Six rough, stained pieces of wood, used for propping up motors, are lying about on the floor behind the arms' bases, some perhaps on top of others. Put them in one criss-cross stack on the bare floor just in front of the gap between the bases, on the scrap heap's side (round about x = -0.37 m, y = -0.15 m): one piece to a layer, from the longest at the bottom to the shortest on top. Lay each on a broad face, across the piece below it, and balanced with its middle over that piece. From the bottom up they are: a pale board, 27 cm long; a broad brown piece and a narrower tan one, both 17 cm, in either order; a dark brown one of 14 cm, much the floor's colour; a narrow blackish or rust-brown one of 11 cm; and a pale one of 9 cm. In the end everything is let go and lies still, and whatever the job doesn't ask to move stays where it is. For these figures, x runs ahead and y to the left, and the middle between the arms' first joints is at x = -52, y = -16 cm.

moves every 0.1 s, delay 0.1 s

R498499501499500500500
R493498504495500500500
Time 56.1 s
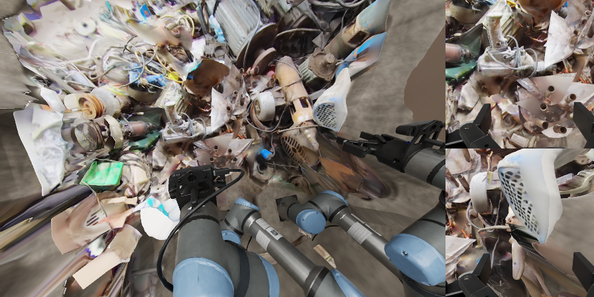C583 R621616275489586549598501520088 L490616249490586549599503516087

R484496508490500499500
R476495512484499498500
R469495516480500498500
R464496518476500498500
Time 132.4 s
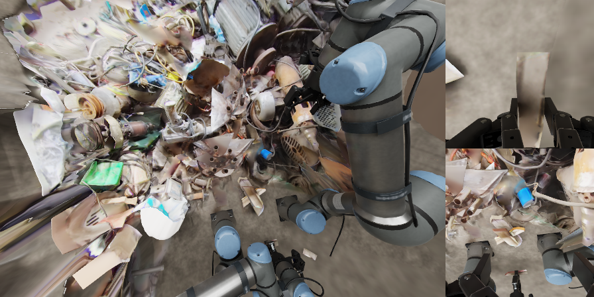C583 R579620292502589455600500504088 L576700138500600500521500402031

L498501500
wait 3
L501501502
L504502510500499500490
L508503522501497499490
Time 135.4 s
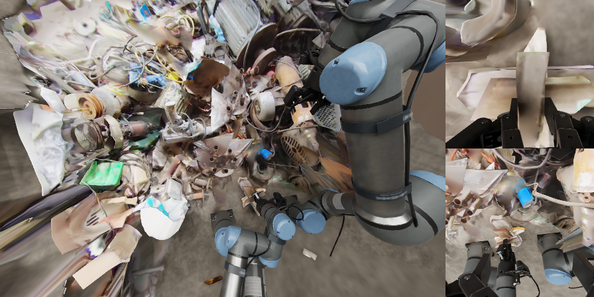C583 R579620292502589455600500504088 L564707200497600509549509413031

L500503500
L500503500
L500503500
L500503500
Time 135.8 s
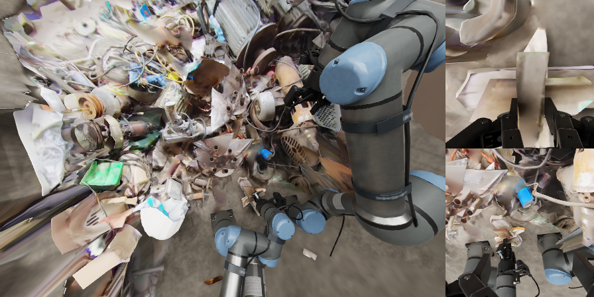C583 R579620292502589455600500504088 L564708200497600509549509413031

L500503500
L500503500
L499503500
L499503500
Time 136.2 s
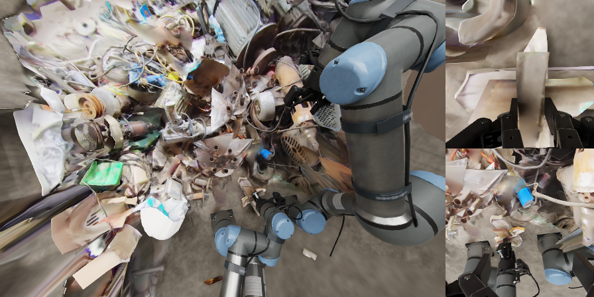C583 R579620292502589455600500504088 L564709200497600509549509413031

L500503500
hold
hold
hold
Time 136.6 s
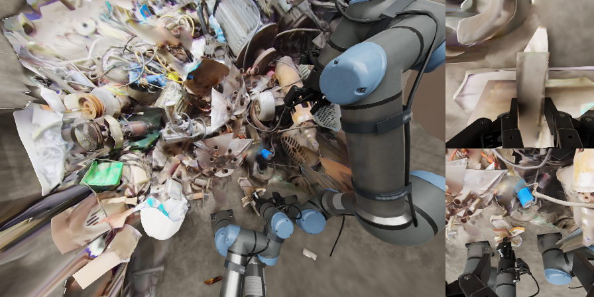C583 R579620292502589455600500504088 L564709200497600509549509413031

hold
L500500500500500500514
L500499500500500500513
L500498500500500500513
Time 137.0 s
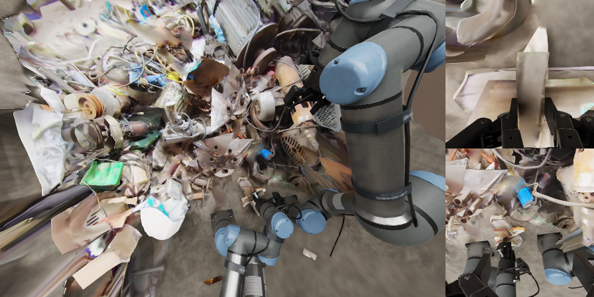C583 R579620292502589455600500504088 L564709200497600509549509413037

L500498500500500500507
L500492501
L500487501
L500482501
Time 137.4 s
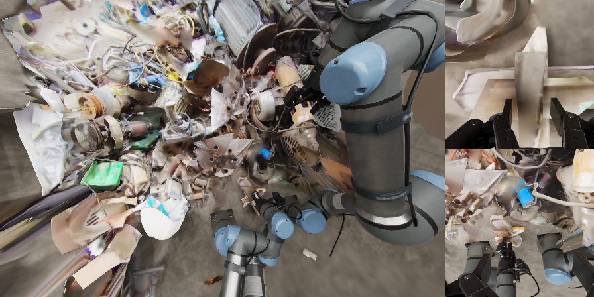C583 R579620292502589455600500504088 L564708199497600509549509413044

L500483501
L500489501
L500495501
hold
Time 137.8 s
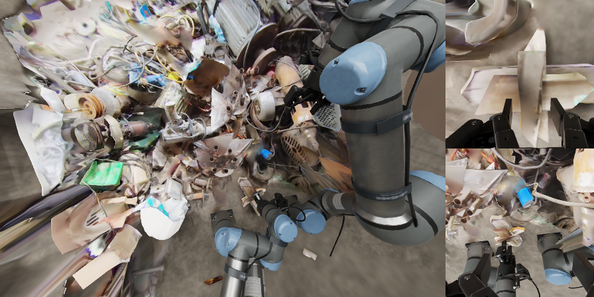C583 R579620292502589455600500504088 L564703199497600509549509413044

hold
L501499499500501500500
L504500495500504500500
L510501488500507500500
L515502480500512500500
L518502472499515500500
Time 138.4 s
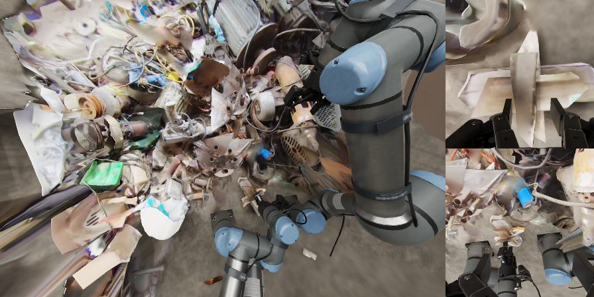C583 R579620292502589455600500504088 L567703196498600509543509410044

L520503465499519500500
L521503458498521500500
L520504451499524500500
L516504445498527500500
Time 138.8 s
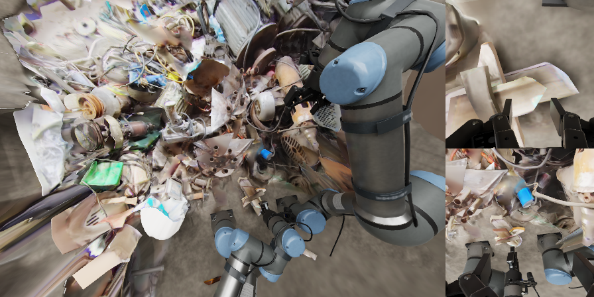C583 R579620292502589455600500504088 L574704182500600508519508402044

L512505440499529500500
L507505437498530500500
L501505434498531501500
L494505433498532501500
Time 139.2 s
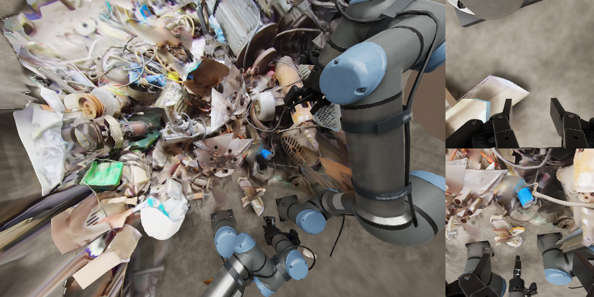C583 R579620292502589455600500504088 L578705163502600506487507401044

L487505433498533501500
L480505435499533501500
L473505439499533501500
L467505443499532502500
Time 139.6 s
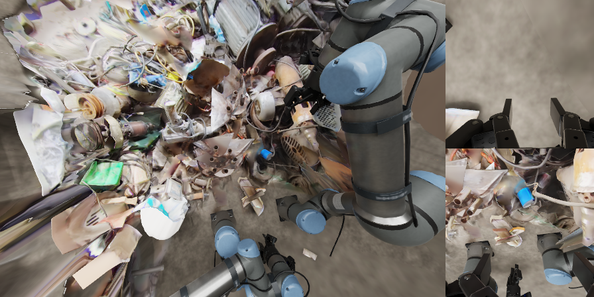C583 R579620292502589455600500504088 L572707137503600503444504418044

L463505450499531502500
L460504455499530502500
L459505462499529501500
L458504468499527501500
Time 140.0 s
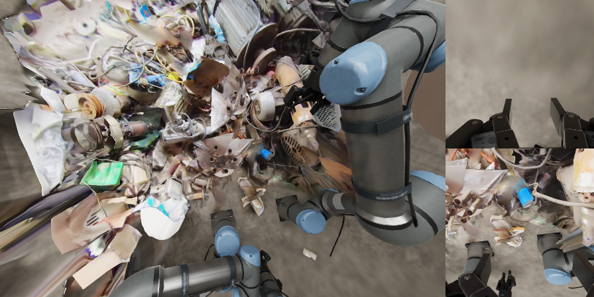C583 R579620292502589455600500504088 L560708122502600501419502441044

L460504474499524502500
L463503480500521502500
L468504485500518501500
L473503490500514501500
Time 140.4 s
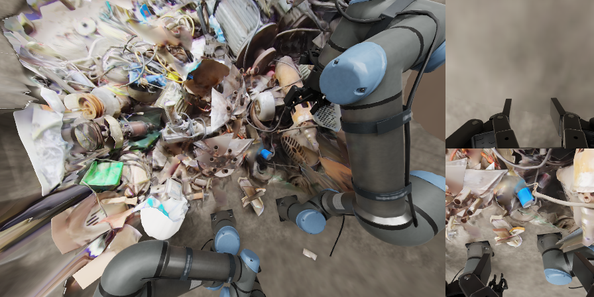C583 R579620292502589455600500504088 L545710112500600500405500470044

L480502493500510501500
L488501496500506501500
L495501498500503500500
hold
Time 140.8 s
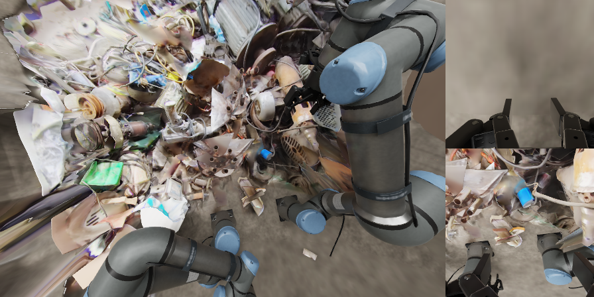C583 R579620292502589455600500504088 L540710110500600500402500478044

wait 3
L499500498500503500500
L497500492500511500500
L493500482500523500500
L489500472500534500500
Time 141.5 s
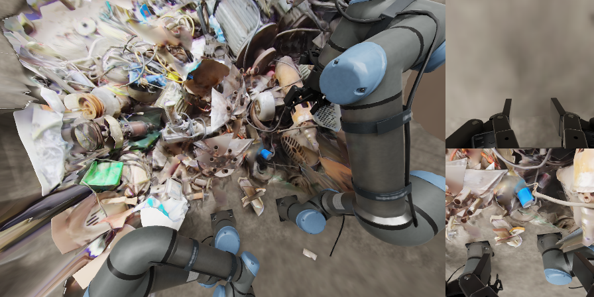C583 R579620292502589455600500504088 L539710108500600500400500490044

L483503464500543500500
L476507459500549500500
L467511455500553500500
L459515455500554500500
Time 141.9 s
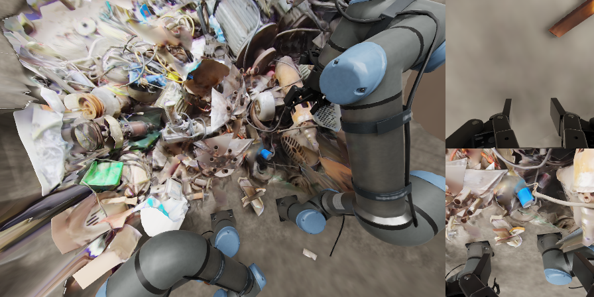C583 R579620292502589455600500504088 L531712094500600500412500547044

L453519458500553500500
L451522465501548500500
L453521472501542500500
L461518480500532500500
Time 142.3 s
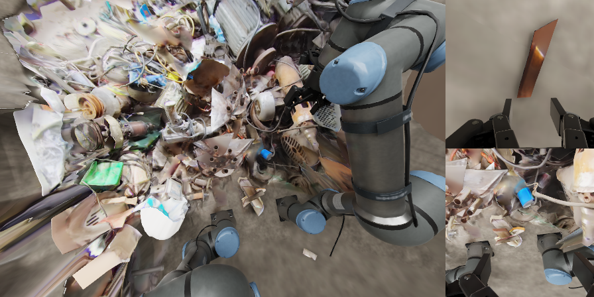C583 R579620292502589455600500504088 L514719081500600500455500589044

L474512489500520500500
L488505495500509500500
L497501498
hold
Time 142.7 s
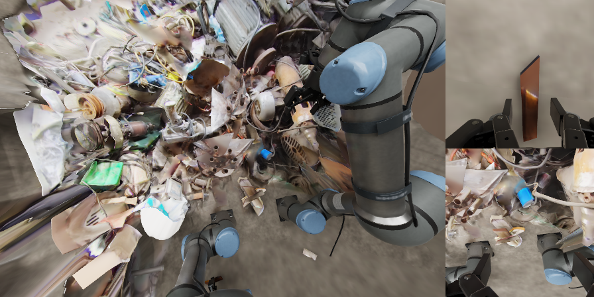C583 R579620292502589455600500504088 L507722078500600500472500596044

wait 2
L500501500
L500502500
L500503500
L500504501
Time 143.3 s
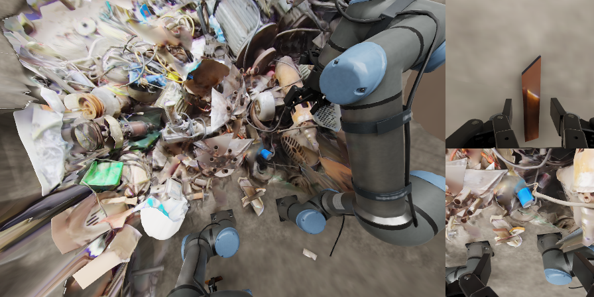C583 R579620292502589455600500504088 L507723078500600500472500596044

L500504501
L500503501
L500503501
L500503501
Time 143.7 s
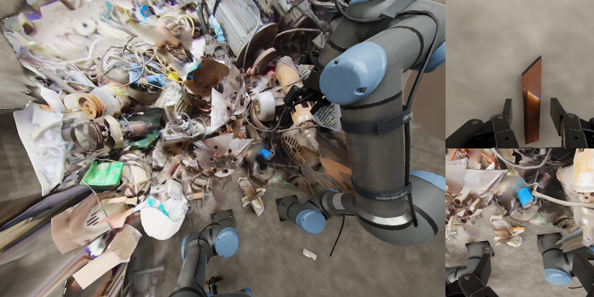C583 R579620292502589455600500504088 L507724078500600500472500596044

L500504501
L500504501
L500504501
L500503501
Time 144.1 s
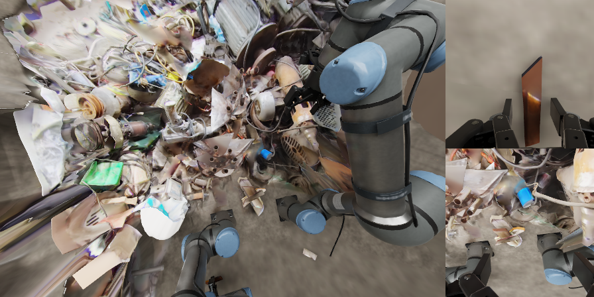C583 R579620292502589455600500504088 L507725078500600500472500596044

L500502501
hold
hold
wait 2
L500501500500499500460
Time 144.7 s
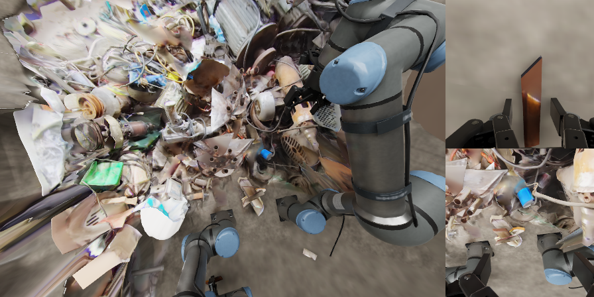C583 R579620292502589455600500504088 L507725078500600500472500596044

L500500500500499500460
L500500500500499500460
L500499500500500500473
L500497500500500500481
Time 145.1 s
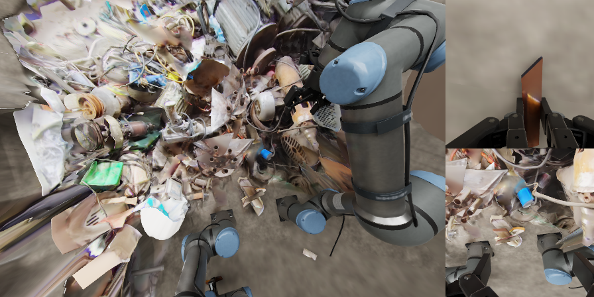C583 R579620292502589455600500504088 L507726078500600500471500596019

L500495500500500500481
L501490499500500500481
L501486499
L501483499
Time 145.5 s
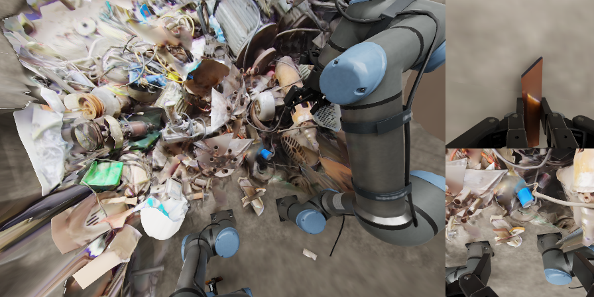C583 R579620292502589455600500504088 L507724078500600501472499596019

L500489499
L500495499
hold
hold
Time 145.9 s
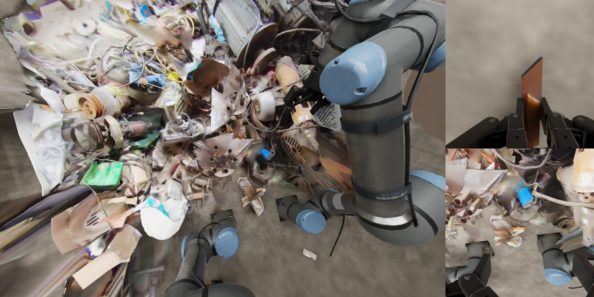C583 R579620292502589455600500504088 L507720078500600501472500596019

L501499499
L506499499500498500490
L513497499500497500490
L521496500500495500490
L528495501499493500490
L535494502499491500490
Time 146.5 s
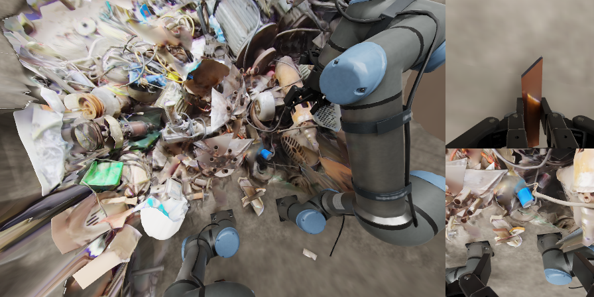C583 R579620292502589455600500504088 L514719078500600500466500594019

L541494505500490500490
L545493507501489501490
L549492511500487500490
L553491515500485500490
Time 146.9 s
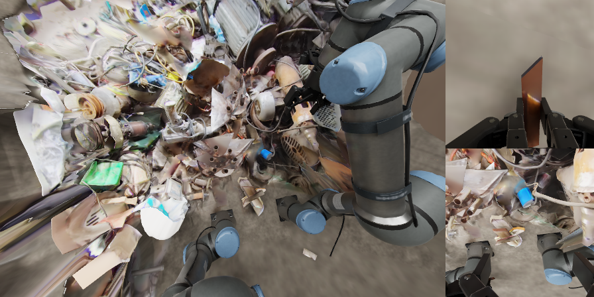C583 R579620292502589455600500504088 L530716080500600501454499589019

L555490520500484500490
L557491526500484501490
L557489531500483500490
L555490537500482500490
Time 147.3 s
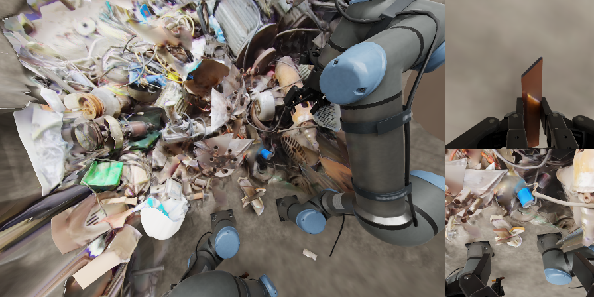C583 R579620292502589455600500504088 L550713089500600500437500577019

L552490543500481500490
L550490548500481500490
L546490552500480500490
L540491556500480500490
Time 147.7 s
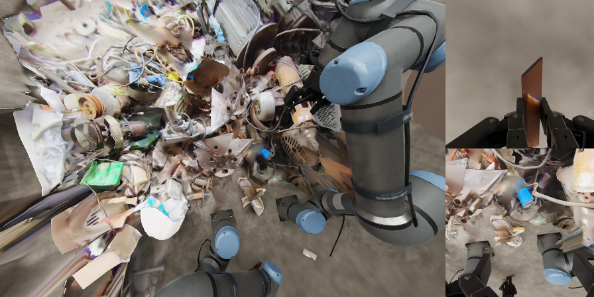C583 R579620292502589455600500504088 L566710103500600500422500562019

L535491559500479500490
L528492561500479500490
L522492562500479500490
L515492563500480500490
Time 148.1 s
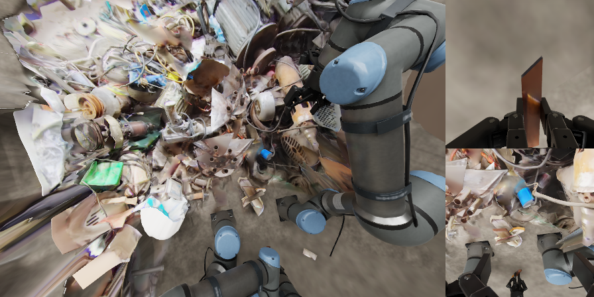C583 R579620292502589455600500504088 L579706124500600500408500540019

L509493562500480500490
L504494560500480500490
L499495558500480500490
L494495554499481500490
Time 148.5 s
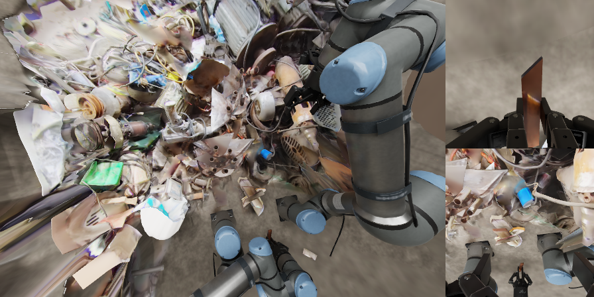C583 R579620292502589455600500504088 L582704146500600500401500516019

L489495551499481500490
L486496546500482500490
L484497542500483500490
L483497538500484500490
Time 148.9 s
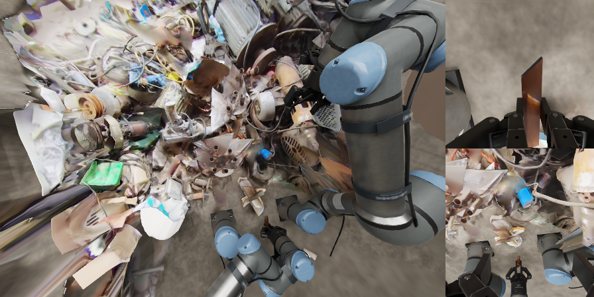C583 R579620292502589455600500504088 L578702166500600500401500490019

L482497534500485500490
L482498529500486500490
L482499525500487500490
L483499521499488500490
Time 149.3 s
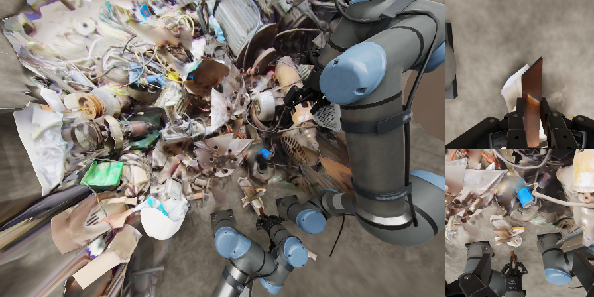C583 R579620292502589455600500504088 L572701177500600500403500474019

L485499517499490500490
L488499513500492500490
L490499511500494500490
L493500507500495500490
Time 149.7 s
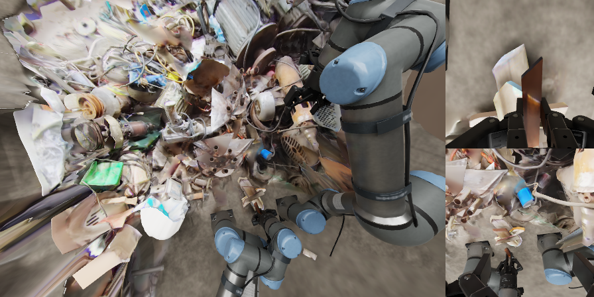C583 R579620292502589455600500504088 L567700183500600500408500462019

L495501504500497500490
L498500501
hold
hold
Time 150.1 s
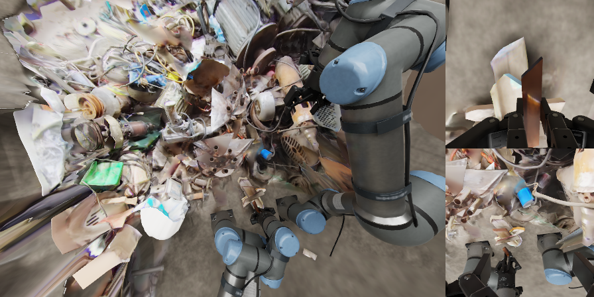C583 R579620292502589455600500504088 L565700184500600500409500459019

hold
hold
L501503516500496498490
L499507546503490495490
L496509559504487494490
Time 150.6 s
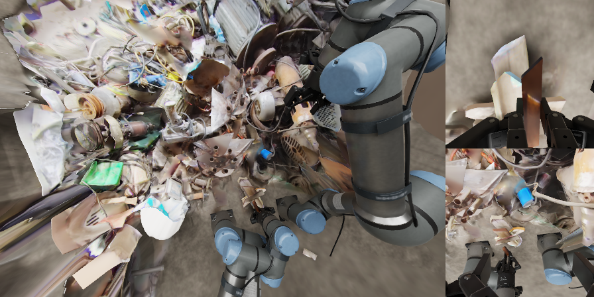C583 R579620292502589455600500504088 L566701190502600501411503455019

L496506539503491496490
L498502512500497499490
hold
hold
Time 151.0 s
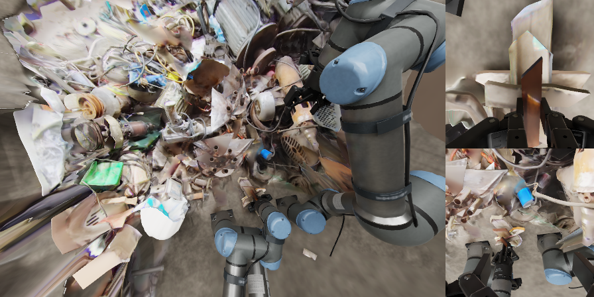C583 R579620292502589455600500504088 L564702200505600504415506448019

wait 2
L501501500
L501502500
L500503500
L500504500
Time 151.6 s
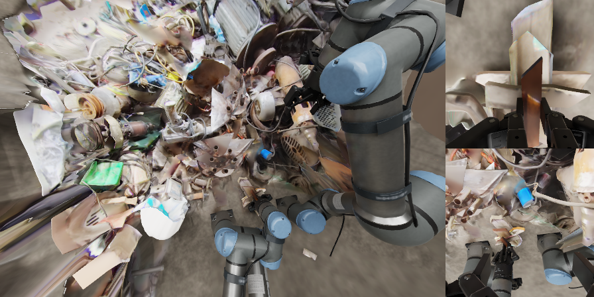C583 R579620292502589455600500504088 L565703200505600504415506448019

L500504500
L500504500
L500504499
L500504500
